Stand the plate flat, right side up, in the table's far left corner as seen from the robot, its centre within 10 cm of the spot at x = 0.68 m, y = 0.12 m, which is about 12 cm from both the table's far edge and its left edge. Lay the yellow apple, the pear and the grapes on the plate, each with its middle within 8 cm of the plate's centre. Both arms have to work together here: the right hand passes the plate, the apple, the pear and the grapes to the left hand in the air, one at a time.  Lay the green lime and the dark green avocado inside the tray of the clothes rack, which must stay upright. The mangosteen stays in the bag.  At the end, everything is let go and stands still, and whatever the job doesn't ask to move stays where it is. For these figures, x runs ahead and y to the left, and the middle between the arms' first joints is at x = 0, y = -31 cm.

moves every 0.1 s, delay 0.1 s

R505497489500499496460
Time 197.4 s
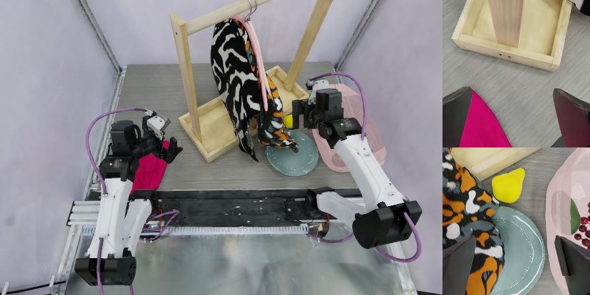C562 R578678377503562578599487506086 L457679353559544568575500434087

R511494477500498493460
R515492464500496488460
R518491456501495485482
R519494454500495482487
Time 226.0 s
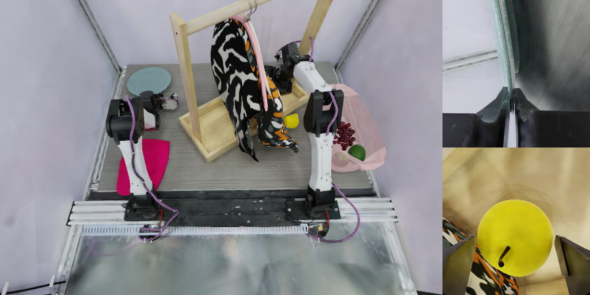C562 R554712435470587539595532503086 L409719439486534593505594466003

R497514499 L501506497
R497512499 L501506497
R497511500 L500506497
R497509500 L500506497
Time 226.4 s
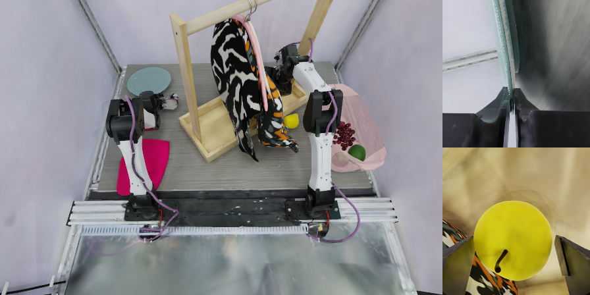C562 R554715435470588538595532502086 L409719439486534593505594466003

R497505500 L500506497
R497498501 L500506497
R497493502 L500506498
R498493502 L500506498
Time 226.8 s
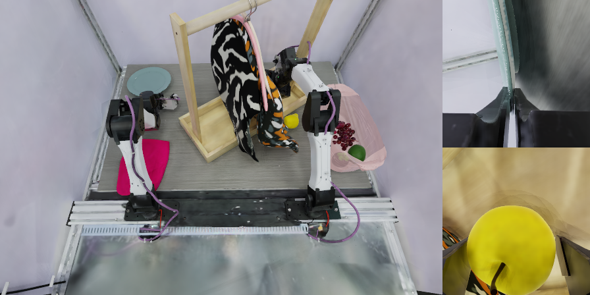C562 R554717435469588536595532502086 L409719439486534593505594466003

R498495501 L500506498
R499497499 L500505498
R499499498 L500505498
L500505498
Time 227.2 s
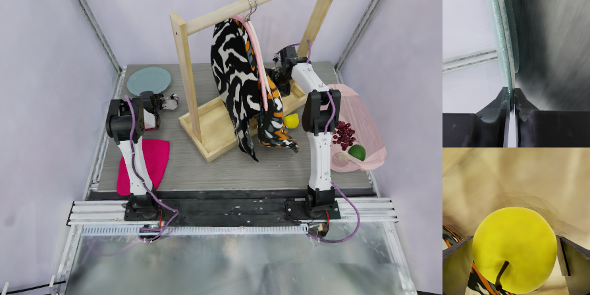C562 R553716436469588537595532504086 L409719439486535593505594466003

L501505498
L501504498
L500504498
L500504498
L500503498
L501503499
L500503499
L500503499
L500503499
L500502499
L500502499
L500502499
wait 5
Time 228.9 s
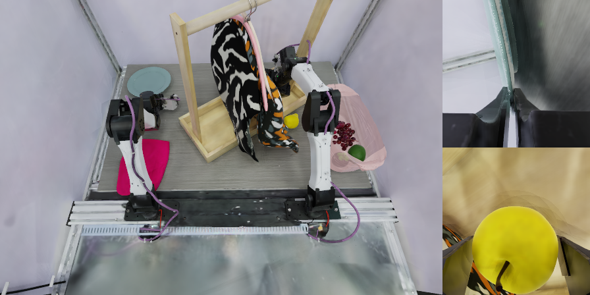C562 R553717435469588536595532503086 L409719439486536592505593465003

R500498501
R500498501
R500498501501501500460 L500501499500500500540
R500498501501501500460 L500501499500500500540
R500498501501501500460 L500496501502500500532
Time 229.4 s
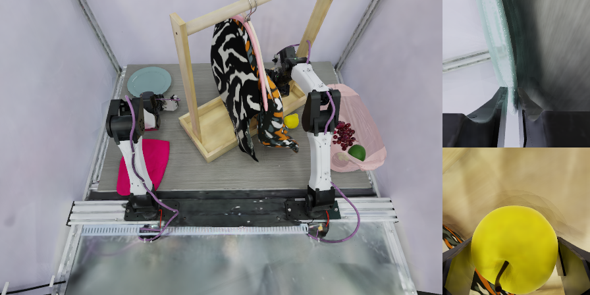C562 R553717435469588536595532503077 L409721438485537592504593463039

R500498502501500500460 L500493503
R500498502501500500460 L500496502
R500498502 L500496502
R500498502 L500496502
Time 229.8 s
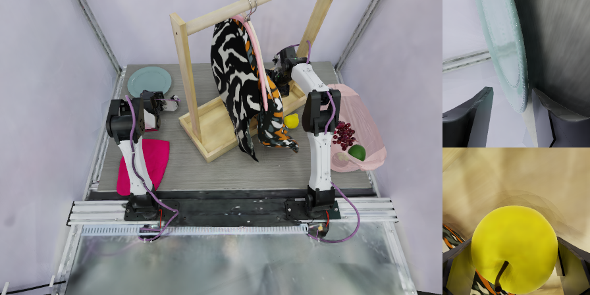C562 R553717435469588536595532503077 L409721438485537592504593463041

R500498502 L500496501
R500498502 L500496502
R500490502 L501496493
R500483501502500500490 L503494485
R500474501504499499490 L504494477
R500467500505499499490 L505493472
R500457500507498498490 L501486475499499496500
R500450500509497497490 L498479479498498492500
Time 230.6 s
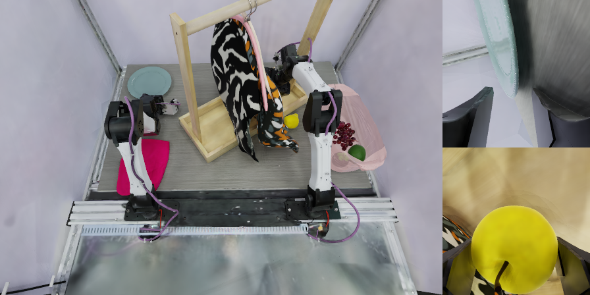C562 R553711434469587538595532504077 L409721430485538591506592462041

R501448499511495495490 L501474479496498486500
R503448498513494494490 L506469478496499482500
R507465497515491493490 L510466476497499479500
R510483497517489493490 L513463476498500478500
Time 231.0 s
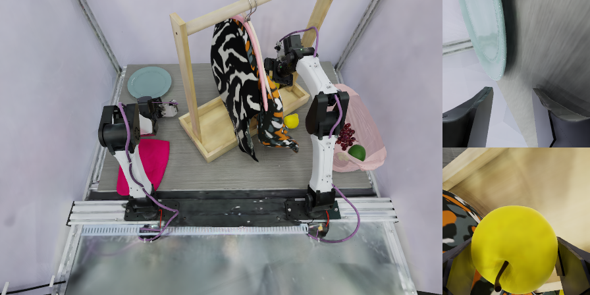C562 R552695434468582547595529512077 L411719422489550586520586453041

R514489491512489494490 L518466474497500477540
R515485491509491495490 L520470472496500477540
R516474491508493496490 L520475474497500479533
R518468483507495497490 L518478476498500481507
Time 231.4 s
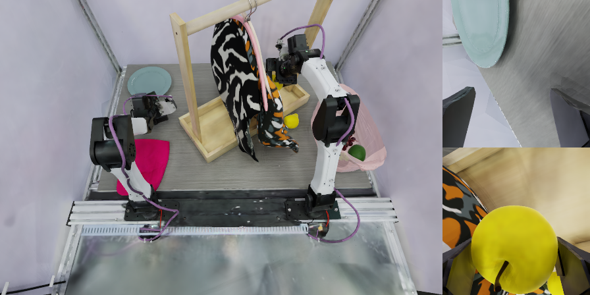C562 R555689428468580551595523523077 L416712413499558582539575447082

R519467476505496498490 L517480479498501483500
R515478480502497499490 L512481487501501488500
R514484477500496499490 L512478489502501488500
R514490473498496499490 L513477489502501488500
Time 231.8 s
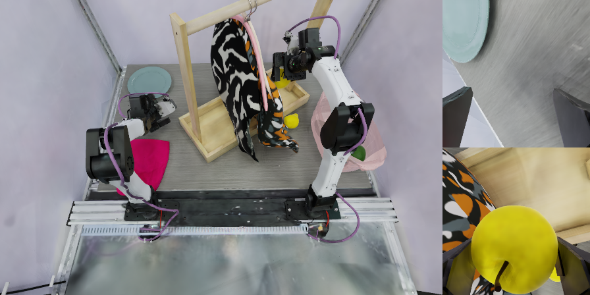C562 R558676423468575558594520527077 L421712405507564577550564442086

R516491466497495499490 L515475486502501487500
R514492473497496499490 L512475491504501490500
R514487472499496499490 L513475490503501489500
R513488471500496499490 L514477489502501488500
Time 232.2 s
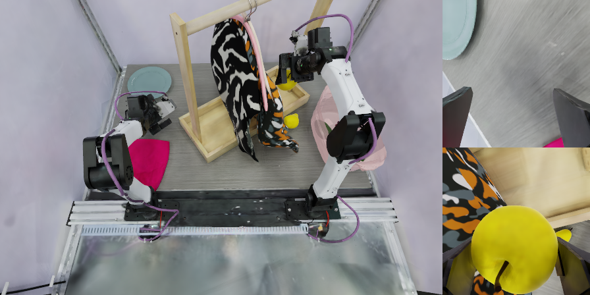C562 R562669414467574558594519530077 L424709400513566574557556440086

R515489464499496499490 L516476486501501486500
R512493472499496499490 L513475492504501489500
R511491472500496499490 L513475491504501489500
R510493470500495499490 L514476490503501488500
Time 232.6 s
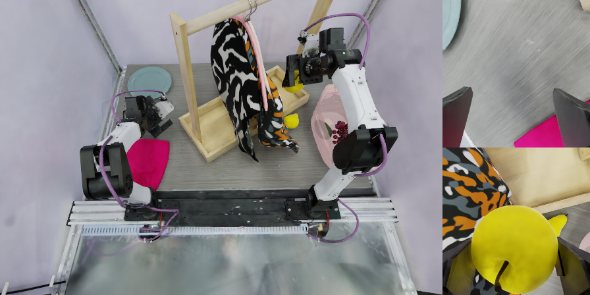C562 R565661405466572560593517533077 L428707394520569570564545438086

R512495464499495499490 L517476487501501487500
R510496472498496500490 L514477492503502489500
R508494471500496500490 L515477491503502489500
R506496470500496500490 L516476491503502488500
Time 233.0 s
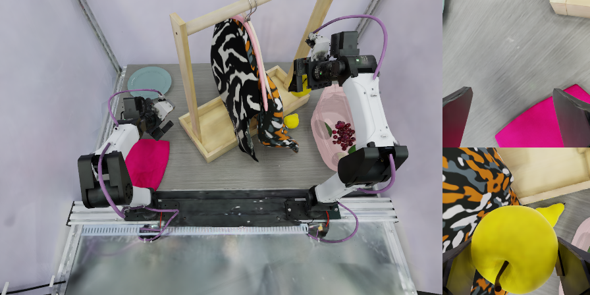C562 R568655394465570562592515536077 L432706388527570566569534436086

R507497464499496500490 L517474488502501486500
R506498472499496500490 L514474494504501489500
R504497471500496500490 L515475493503501489500
R502500469500495500490 L517475492503501488500
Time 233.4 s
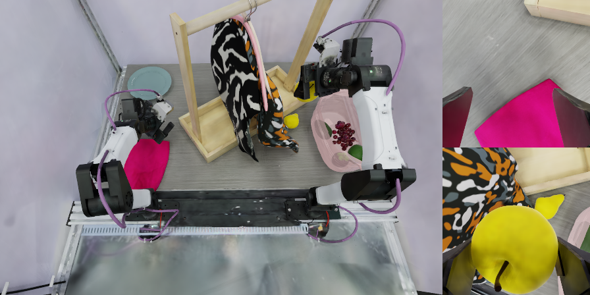C562 R570650384464566565591512538077 L436704382533571562573523435086

R502501463500495500490 L519472490502502487500
R501501472499496500490 L516472495505502489500
R498499472500495500490 L518472495504502489500
R496502472500494500490 L519472495503502488500
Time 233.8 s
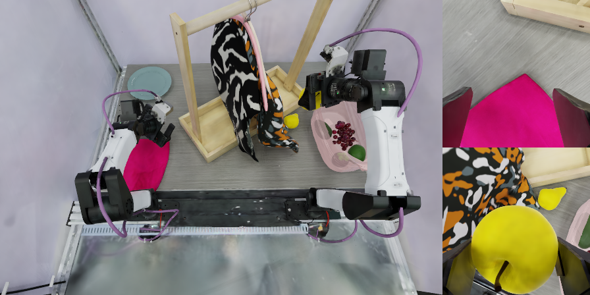C562 R570646372462562568590510542077 L440702376539571558576511436086

R495504466500494501490 L522470492503502486500
R495505474499495501490 L518470497505502489500
R491503473501494502490 L520468497505502489500
R487506474501492503490 L522468495504502488500
